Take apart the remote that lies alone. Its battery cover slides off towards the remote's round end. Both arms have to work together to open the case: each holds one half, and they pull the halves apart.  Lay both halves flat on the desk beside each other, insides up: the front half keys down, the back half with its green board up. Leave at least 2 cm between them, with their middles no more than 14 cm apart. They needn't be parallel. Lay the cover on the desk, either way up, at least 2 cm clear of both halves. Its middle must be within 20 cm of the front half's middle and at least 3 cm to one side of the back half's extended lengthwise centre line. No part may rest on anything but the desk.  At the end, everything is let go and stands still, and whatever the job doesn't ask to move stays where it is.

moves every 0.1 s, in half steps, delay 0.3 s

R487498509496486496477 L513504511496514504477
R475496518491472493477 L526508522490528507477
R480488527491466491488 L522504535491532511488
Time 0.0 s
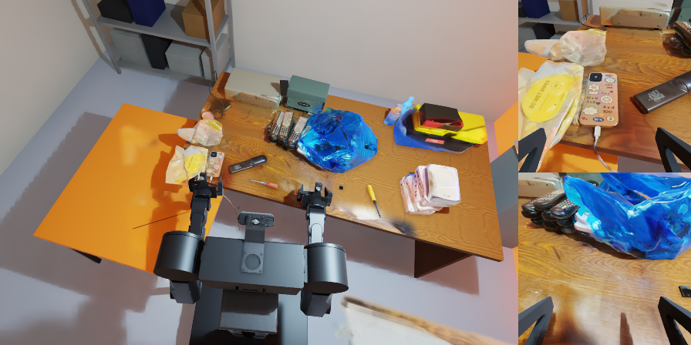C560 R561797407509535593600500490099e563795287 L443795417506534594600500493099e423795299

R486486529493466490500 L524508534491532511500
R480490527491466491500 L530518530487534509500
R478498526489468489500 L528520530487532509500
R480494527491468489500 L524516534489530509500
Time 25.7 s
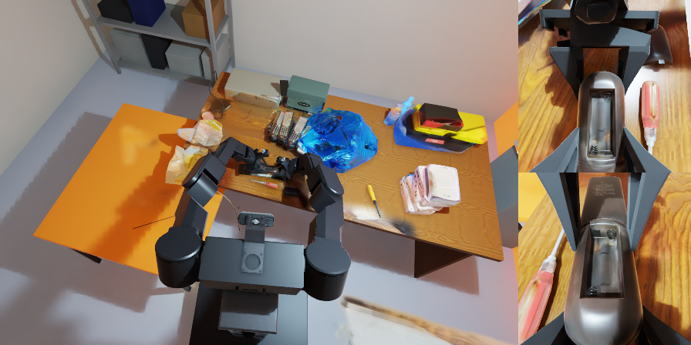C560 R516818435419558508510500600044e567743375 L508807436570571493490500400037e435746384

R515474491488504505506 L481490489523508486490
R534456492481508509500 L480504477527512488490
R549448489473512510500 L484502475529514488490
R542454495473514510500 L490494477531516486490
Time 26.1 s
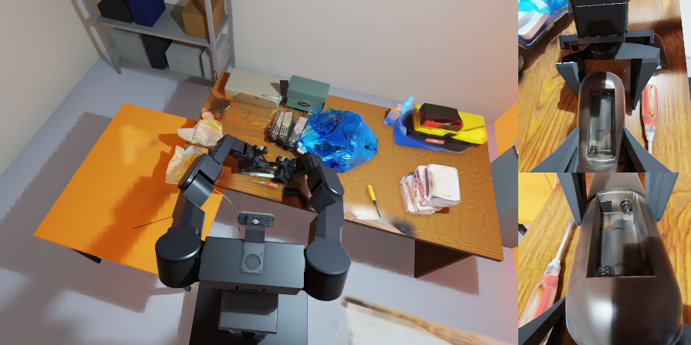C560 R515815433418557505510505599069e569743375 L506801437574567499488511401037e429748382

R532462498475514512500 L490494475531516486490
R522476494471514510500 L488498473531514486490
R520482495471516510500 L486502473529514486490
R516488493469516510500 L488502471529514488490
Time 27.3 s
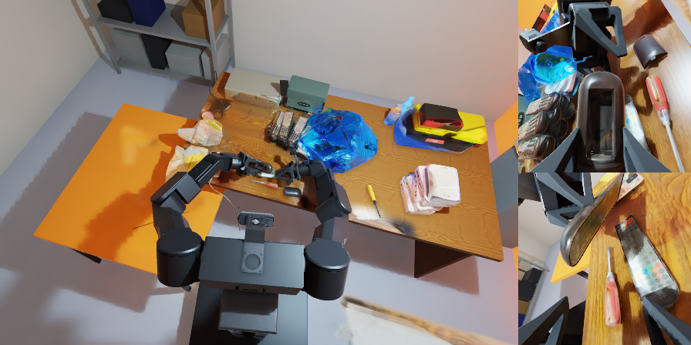C560 R523802424407537494521566572069e578756364 L500794431593535512481573434037e407755370

R490492473470506508500 L496504474527512486490
R496484476473506510500 L492506476527512486490
R496478478475506510500 L492506478527512486490
R493480480473506510500 L491512483525510488490
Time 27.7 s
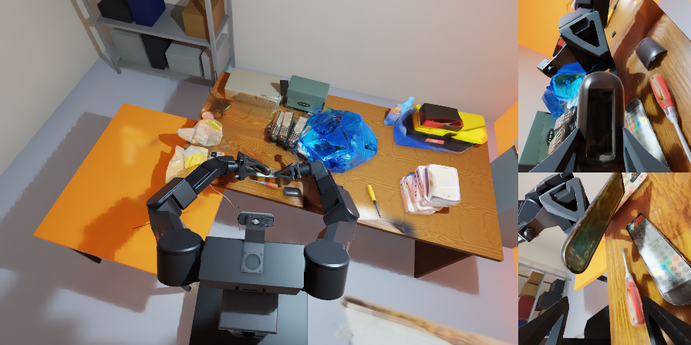C560 R521797422404528493520581555069e585758359 L499792427597522511485588455037e404758366

R487480481473506512500 L489516485523508488490
R483482481473508510500 L489518487525508488490
R479482481477508510500 L493516486523508488490
R483484483480504507500e504528468 L497514490517506489490
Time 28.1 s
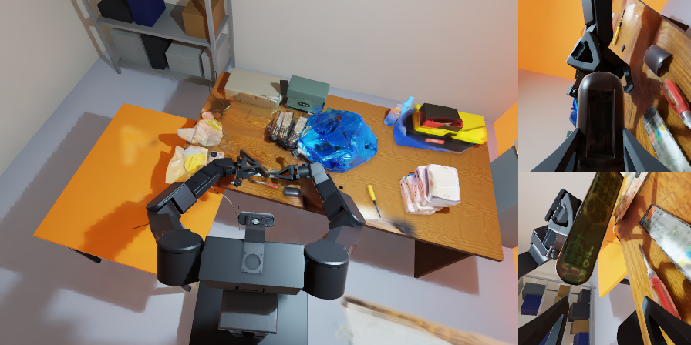C560 R519794418402519493515592535069e589760353 L498788423600508504493597478037e404760364

R485486489484504507500e494532470 L497512492513504491490
R488484499493506509500 L498516498506500496490
R478484496494502506500 L498516498504500498490
R478484498492502507500 L500512494508502495490
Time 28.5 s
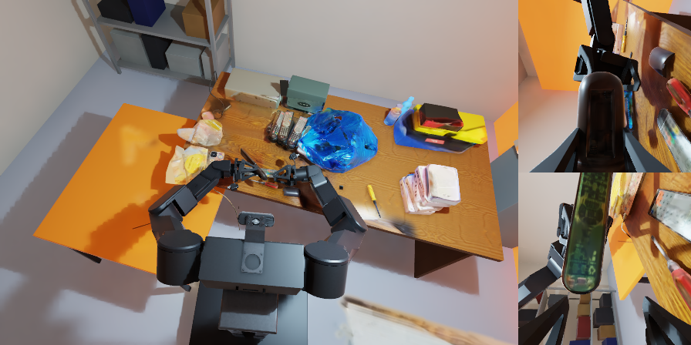C560 R517792416401514496513597518069e591763349 L497788421600499498501600495037e405763363

R479488493490502507500e483528483 L500512494508502495490
R481492493488504507500e481532479 L500514494508502495490
R476486494489504511500 L500514494508502495490
R482488497494500504500 L500514496504500498490
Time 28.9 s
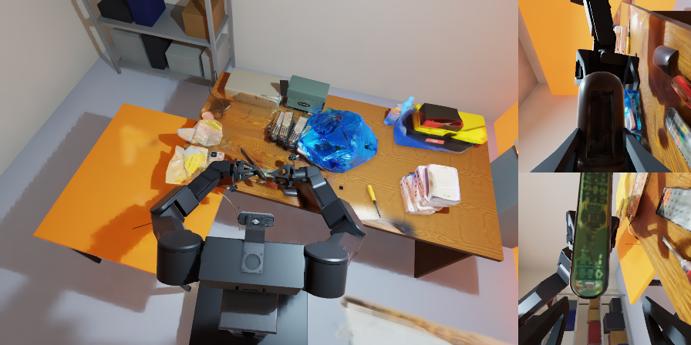C560 R514791415401513497512599512069e590766346 L497787420600496495504600502037e407764363

R490490503 L500516496
R492494503e488512495 L500516496
R494494504e488512495 L500516498
R492492503 L500514498
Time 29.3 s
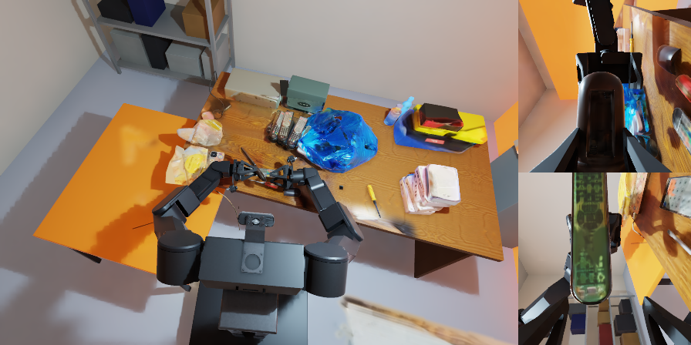C560 R512790413400509498509599506069e589769344 L497787420600494493507600507037e408765362

R492498501 L500510498
R496498500 L500504498
R496498500
hold
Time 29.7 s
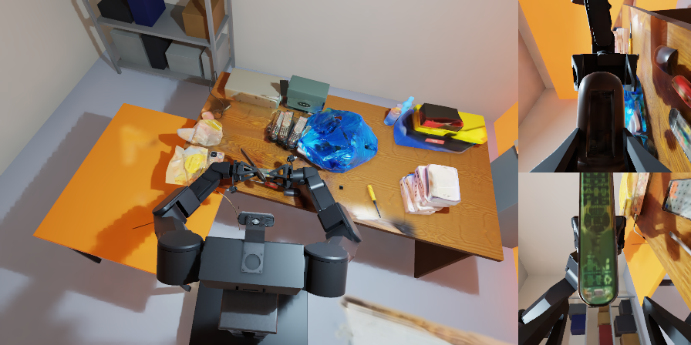C560 R511789414400508498508599506069e588770343 L497788419600494494506600506037e408765362

hold
hold
hold
hold
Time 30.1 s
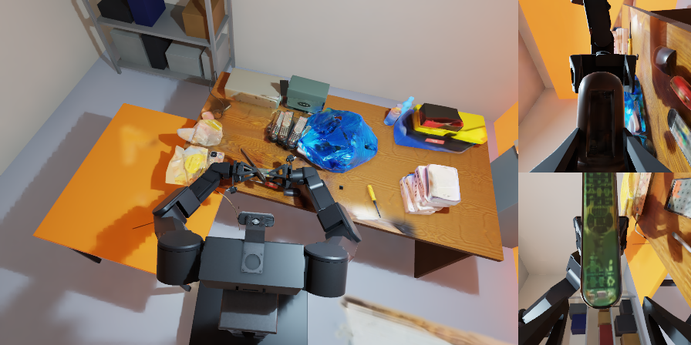C560 R511789414400508498508600506069e587771343 L497788419600494494506600506037e408765362

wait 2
R482496503500502502500
R468494504
R462492501
R468492500e476516500
R484496501e482514495
R486492503
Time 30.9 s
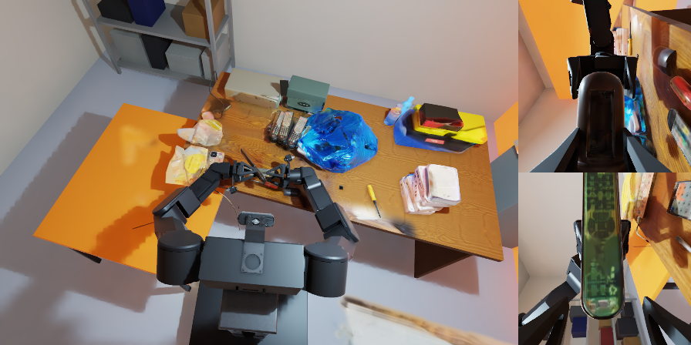C560 R506788415400507499507600506069e585772344 L497789419600494494506600506037e408765362

R488500501
R488500501
R484500501
R488500499
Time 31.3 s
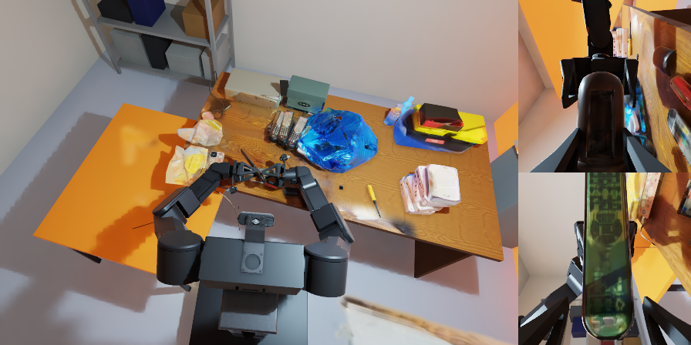C560 R503788415400507499507600506069e582774344 L497789419600494494506600506037e408765362

R490502499
R492502501
R492502501
R494502500e492508497
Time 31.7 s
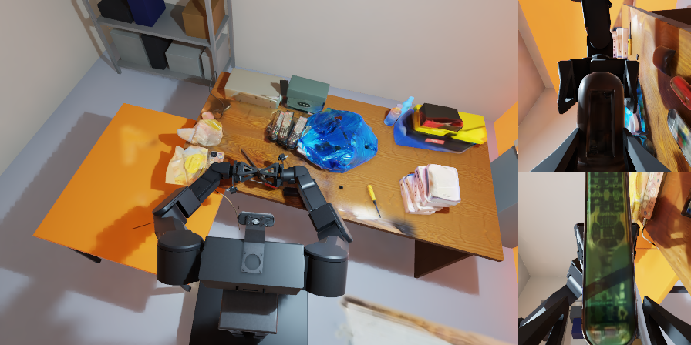C560 R501788415400507499507600506069e580774344 L497789419600494494506600506037e408765362

R498502500500502498460e494506494
R500498500500502502460
R502500500500500500460
R504498504500500500460
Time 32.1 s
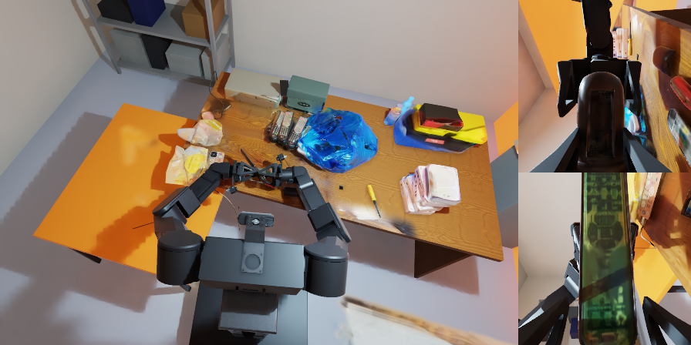C560 R499788415400507499507600506055e580775344 L497789419600494494506600506037e408765362

R504498504500500500460
R504500502500500500460
hold
hold
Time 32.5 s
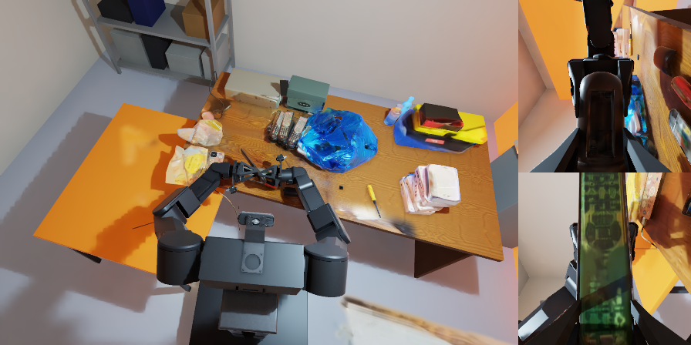C560 R499788414400507499507600506041e579775343 L497788419600494494507600507037e408765362

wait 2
L496502500500500500530
L492502501500500500530
R503504508506500494490 L468504504500500500526
R505508516509500489490 L446506506498500500507
R510512531517498481490 L423508513
R515518543524496472490 L411510516500494502500
